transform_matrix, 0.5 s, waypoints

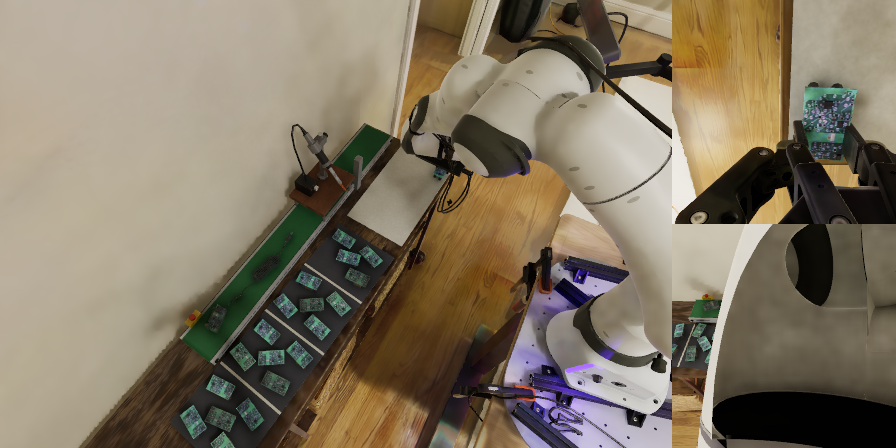R 439 -407 32, -2 -17 -99, 100 -4 -1, 31. Camera 311 430 993, 27 -43 -86, -85 -53 0
matrix: 0.034 0.999 -0.016 0.439 0.985 -0.036 -0.171 -0.407 -0.171 -0.010 -0.985 0.032; gripper: 0.031

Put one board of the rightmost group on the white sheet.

matrix: 0.030 0.999 -0.010 0.439 0.985 -0.032 -0.171 -0.409 -0.171 -0.005 -0.985 0.032; gripper: 0.005
